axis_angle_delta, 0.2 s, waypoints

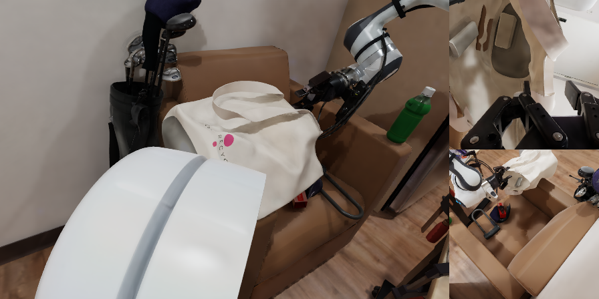R 578 66 180, 19 97 -12, -24 17 96, 50. Camera 279 680 482, 53 -60 -60, -70 -71 9

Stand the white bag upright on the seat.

position: 0.8 2.6 -0.8; rotation: -0.31 0.69 -0.65 2.4; gripper: 5.0
